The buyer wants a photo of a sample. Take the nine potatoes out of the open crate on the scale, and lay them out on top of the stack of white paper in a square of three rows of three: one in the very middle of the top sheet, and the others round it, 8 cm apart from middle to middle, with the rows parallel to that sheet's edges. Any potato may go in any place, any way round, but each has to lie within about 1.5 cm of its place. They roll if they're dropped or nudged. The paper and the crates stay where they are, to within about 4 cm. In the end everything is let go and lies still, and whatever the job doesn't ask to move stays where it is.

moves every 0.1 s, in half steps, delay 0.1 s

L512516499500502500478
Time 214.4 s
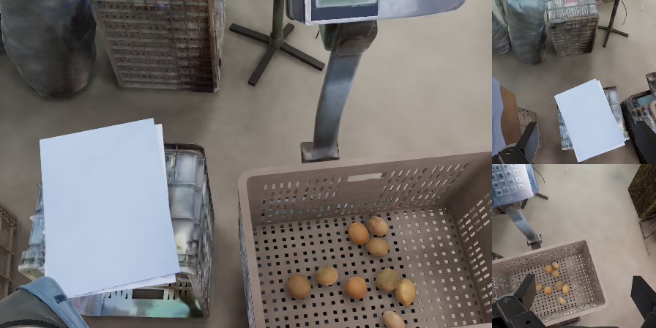C563 R601580314509585551599500483087 L420581344506587550598503483088

L524530499498502502478
L550558499498504504478
L566574499495506506494
L589600499495510506500
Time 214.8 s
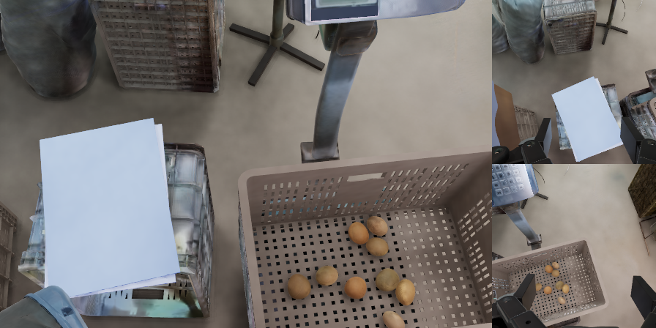C563 R601580314509585551599500483087 L427590344506587548598504480066

L597608500493510507500
L603616499493512507500
L603616499491512509500
L603616495491516509500
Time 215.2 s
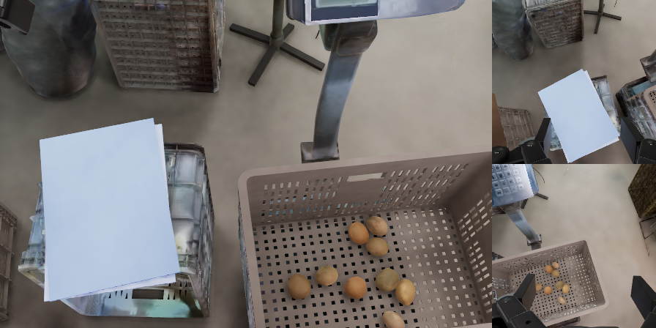C563 R601580314509585551599500483087 L445610343505590544596508473066

L605618495491516511500
L604616489491518511500
L604618487489516511500
L602616483489518511500
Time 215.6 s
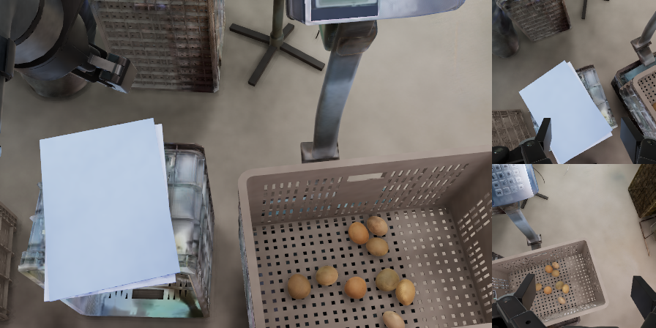C563 R601580314509585551599500483087 L464631342503592538592513462066

L602616483489518511500
L603616479489520511500
L603616479487520509500
L601616476487520509500
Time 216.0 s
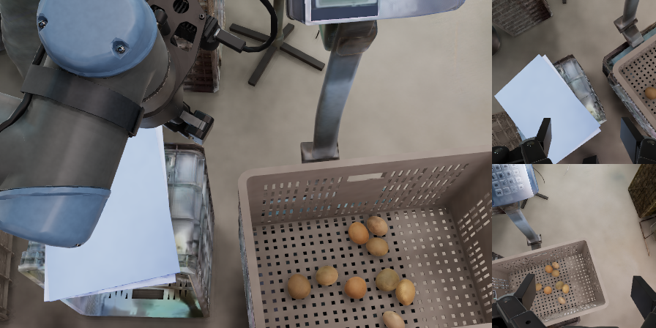C563 R601580314509585551599500483087 L481650339501595532586515452066

L601616476487520509500
L601616476487522509500
L601616478487522509500
L601616478487522509500
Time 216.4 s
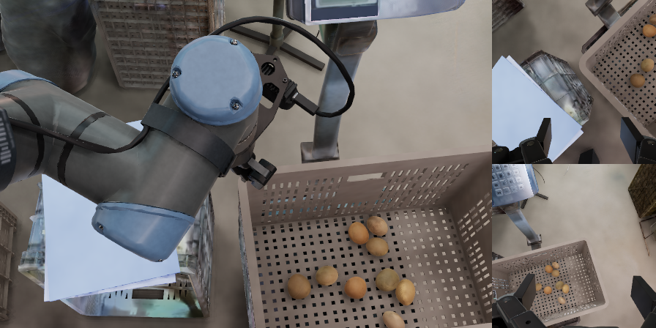C563 R601580314509585551599500483087 L499671334500597524578515440066

L603616477487520509500
L599618476487520507500
L599618476487520507500
L597620476487520505500
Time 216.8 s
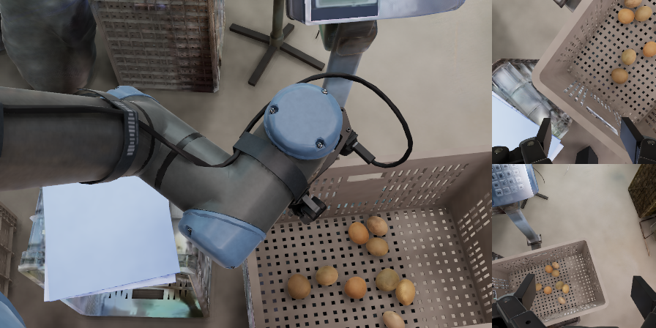C563 R601580314509585551599500483087 L520695330497599515568513427066

L597622476487520505500
L593624476489520505500
L591626477489520505500
L589626477489518505500
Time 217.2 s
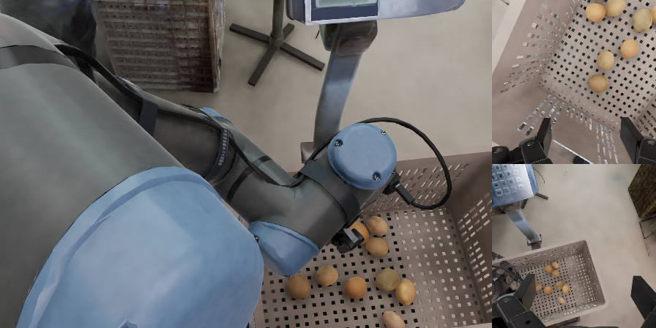C563 R601580314509585551599500483087 L535715326496599509559510420066

L585628479490516503500
L583632476490514503500
L579634478490514503500
L573634479492512503500
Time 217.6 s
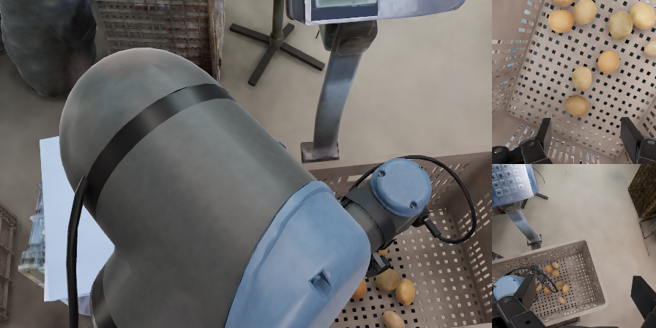C563 R601580314509585551599500483087 L551738322494600503550506414066

L566632481492512503500
L550618483496508502500
L537606488496506500500
L517578492
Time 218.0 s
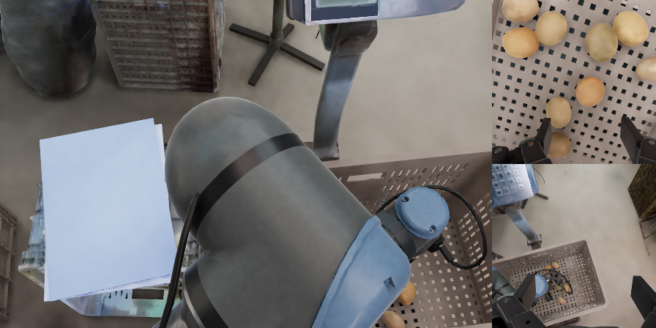C563 R601580314509585551599500483087 L562761319493600500544503410066

L508560497
L502530498
L502514498
hold
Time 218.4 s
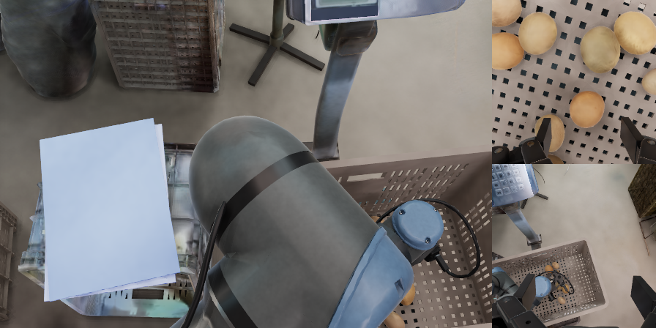C563 R601580314509585551599500483087 L564771318493600499544502410066

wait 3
L496518496
L491534491
L491554491
L492562495
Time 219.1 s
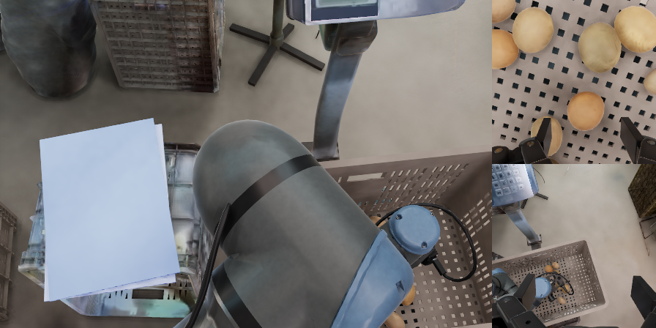C563 R601580314509585551599500483087 L563774317493600499544502410066

L496560498
L496552500
L498536502
L498528502
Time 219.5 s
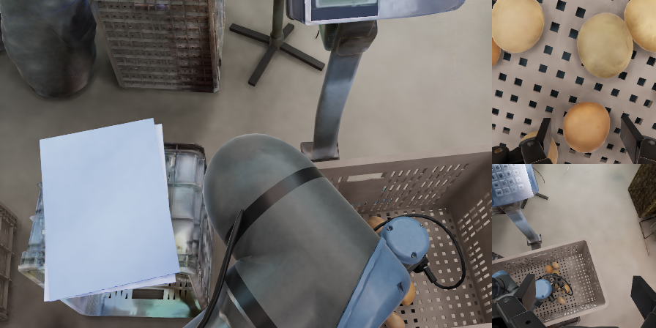C563 R601580314509585551599500483087 L562785317493600499544502410066

L498512502500500500460
L500504500500500500460
L500498502500500500460
L500498500500500500460
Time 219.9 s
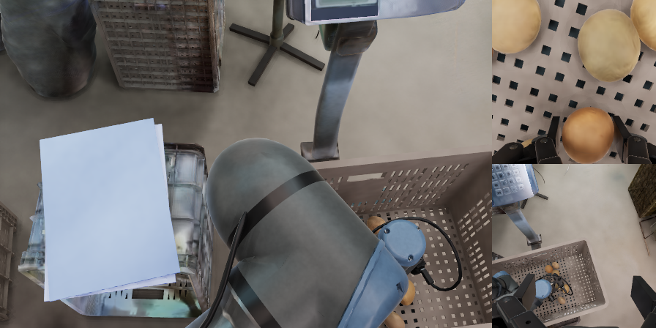C563 R601580314509585551599500483087 L562787317493600499544502410047

L500498502500500500460
L500498502502500500460
L500498502502500500460
hold
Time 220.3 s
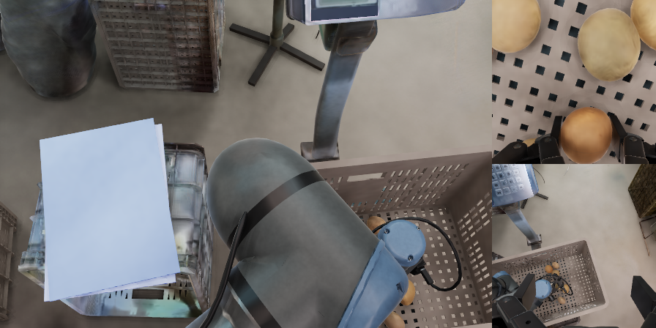C563 R601580314509585551599500483087 L562787317493600499544502410045

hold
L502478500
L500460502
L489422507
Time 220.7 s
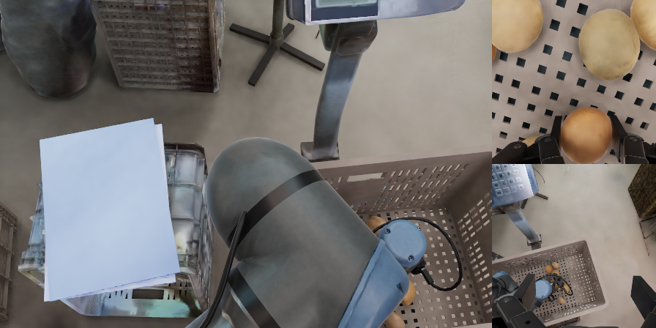C563 R601580314509585551599500483087 L562785317493600500544503410045

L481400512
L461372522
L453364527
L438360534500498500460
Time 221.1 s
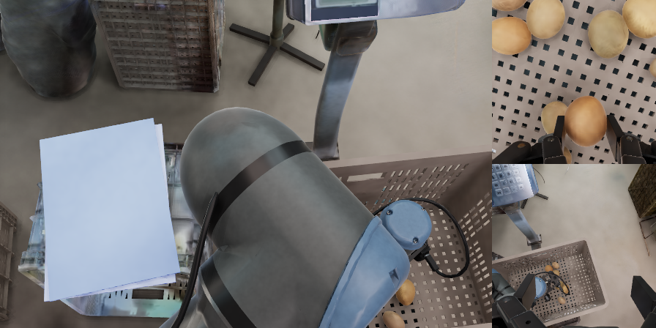C563 R601580314509585551599500483087 L557766319493600499544502410036

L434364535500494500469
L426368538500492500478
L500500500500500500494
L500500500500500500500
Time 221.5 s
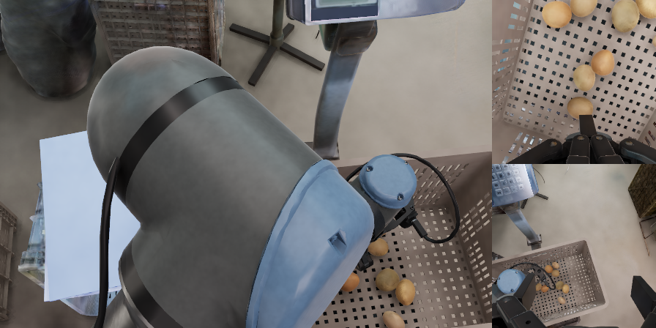C563 R601580314509585551599500483087 L546743325493600499547502412000

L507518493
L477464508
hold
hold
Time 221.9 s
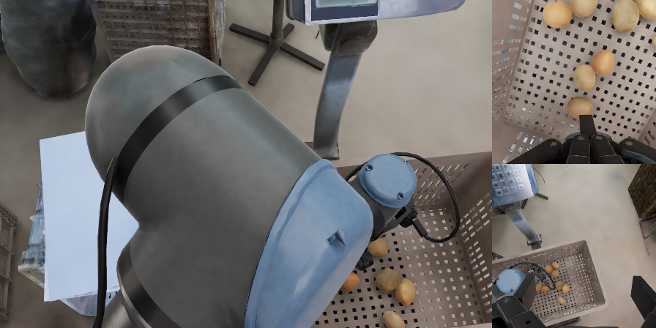C563 R601580314509585551599500483087 L547744325493600499547502412000

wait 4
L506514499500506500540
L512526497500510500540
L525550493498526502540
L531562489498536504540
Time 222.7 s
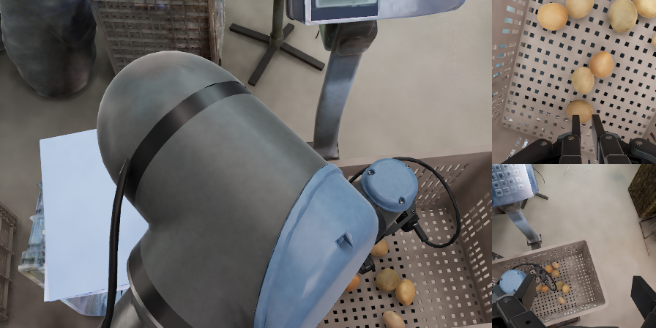C563 R601580314509585551599500483087 L548747324493600499542502409019

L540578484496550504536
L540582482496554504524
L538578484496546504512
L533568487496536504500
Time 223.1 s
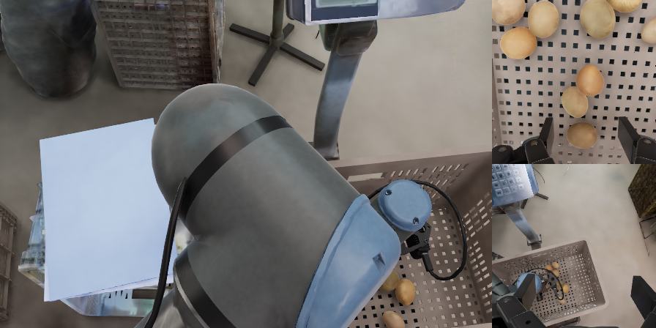C563 R601580314509585551599500483087 L555761322491600499514501401062

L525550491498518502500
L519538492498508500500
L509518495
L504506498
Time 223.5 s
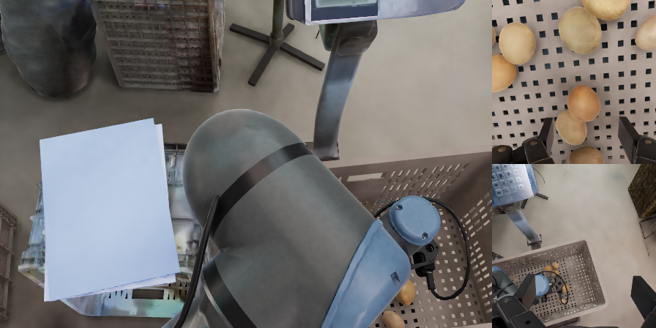C563 R601580314509585551599500483087 L560770320490599499502499400062

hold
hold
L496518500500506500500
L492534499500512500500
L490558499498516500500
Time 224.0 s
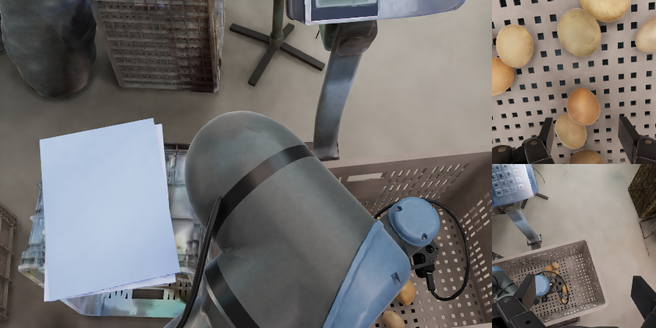C563 R601580314509585551599500483087 L560772320490599499500499400062

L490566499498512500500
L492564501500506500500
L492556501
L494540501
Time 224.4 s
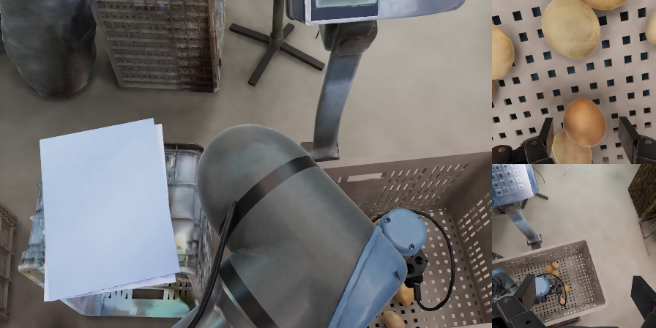C563 R601580314509585551599500483087 L558782320490599499494498400062

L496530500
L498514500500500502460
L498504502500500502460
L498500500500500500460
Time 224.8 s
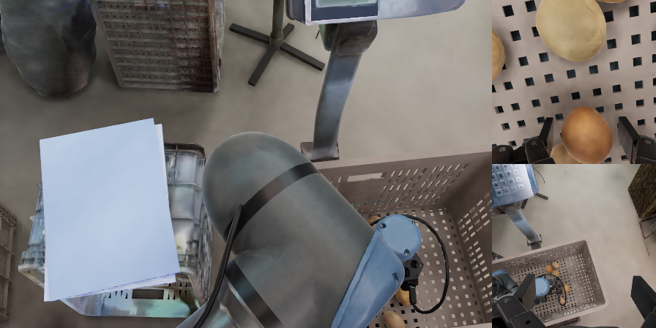C563 R601580314509585551599500483087 L558787320490599499494499400054

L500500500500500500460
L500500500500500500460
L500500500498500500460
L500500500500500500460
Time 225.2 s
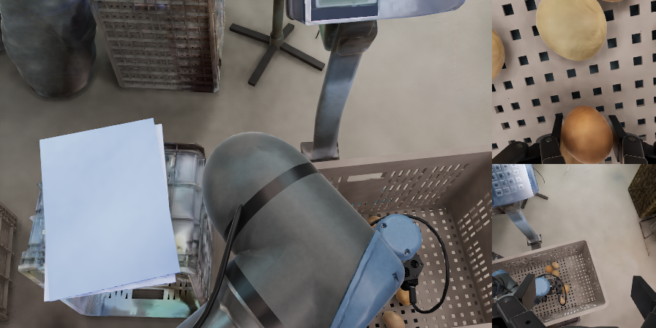C563 R601580314509585551599500483087 L557787320489599499494499400043

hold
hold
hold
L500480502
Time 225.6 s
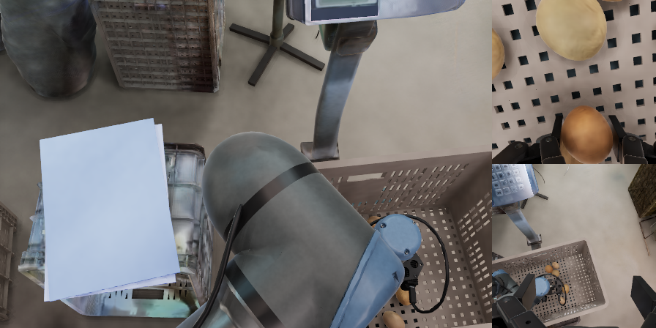C563 R601580314509585551599500483087 L557787320489599499494498400043

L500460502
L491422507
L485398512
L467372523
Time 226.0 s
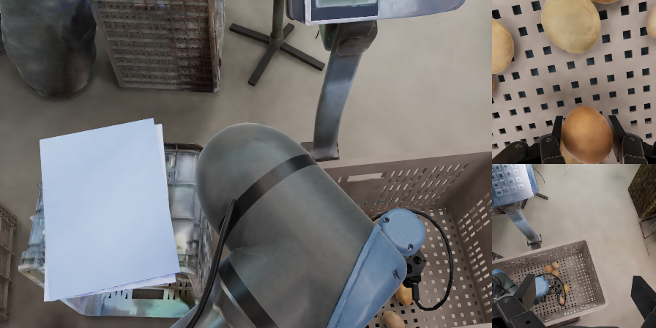C563 R601580314509585551599500483087 L556776320489599499494498400043

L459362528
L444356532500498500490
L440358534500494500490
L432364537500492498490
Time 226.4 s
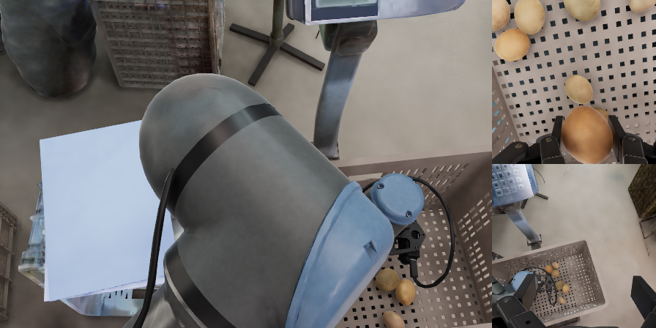C563 R601580314509585551599500483087 L548754325489599499495498400043

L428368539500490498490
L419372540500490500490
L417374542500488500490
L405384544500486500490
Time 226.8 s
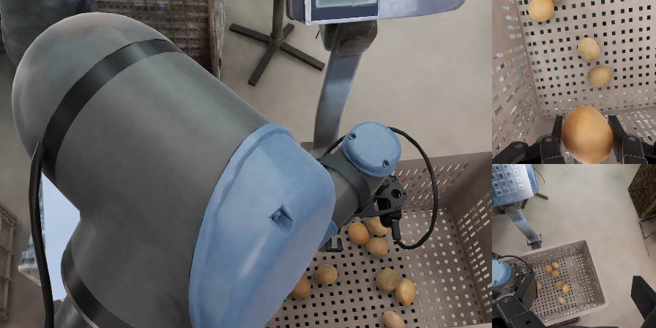C563 R601580314509585551599500483087 L533727332489599498502498400043

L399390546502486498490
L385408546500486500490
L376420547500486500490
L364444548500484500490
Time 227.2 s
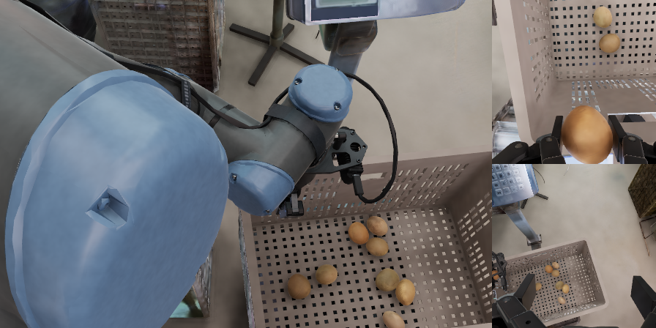C563 R601580314509585551599500483087 L515711340490599497510498400043

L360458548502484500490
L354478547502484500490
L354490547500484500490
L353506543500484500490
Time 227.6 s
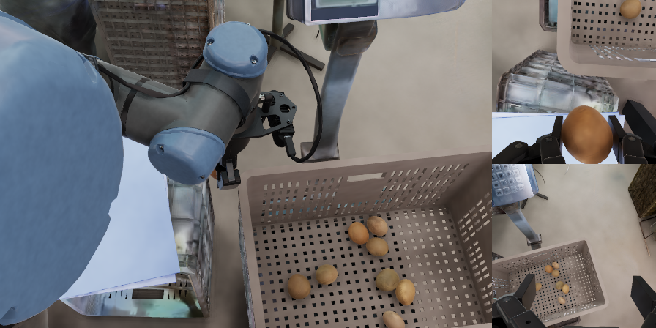C563 R601580314509585551599500483087 L490704348490599496520498402043

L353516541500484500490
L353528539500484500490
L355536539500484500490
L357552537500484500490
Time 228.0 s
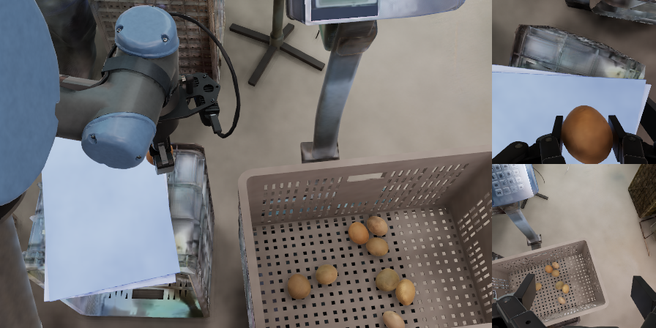C563 R601580314509585551599500483087 L463707356491599495530498405043

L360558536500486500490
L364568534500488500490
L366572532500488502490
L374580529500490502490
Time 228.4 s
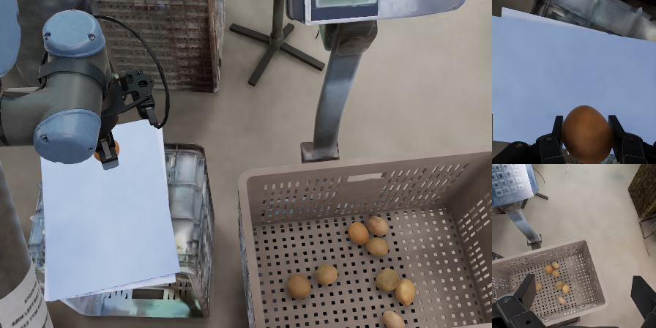C563 R601580314509585551599500483087 L437718362492600495538498408043

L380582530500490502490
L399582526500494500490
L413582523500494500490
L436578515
